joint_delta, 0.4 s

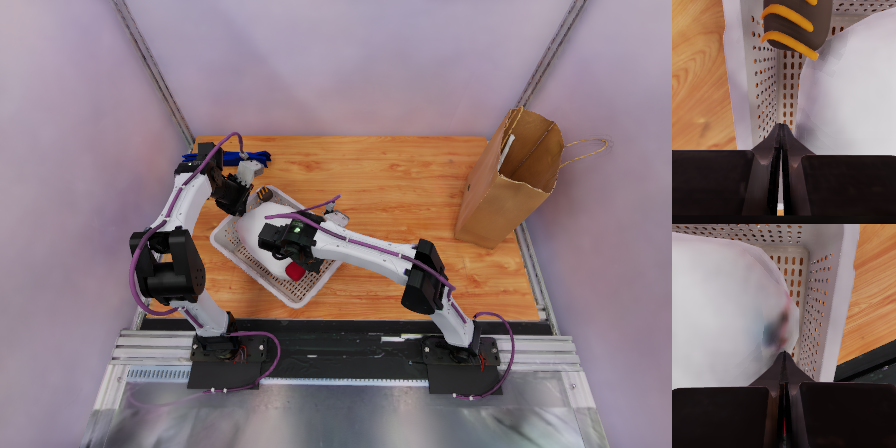R joints 70 124 122 -86 28 105, 196 83 146, 45 -15 -88, -54 -83 -14, 0. L joints 4 96 79 -54 19 37, 355 295 130, 33 -31 -89, -60 -80 5, 0. Camera -172 12 954, 51 1 -86, 1 -100 -1

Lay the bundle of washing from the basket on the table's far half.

R506518623478574530500 L495465598356605468500
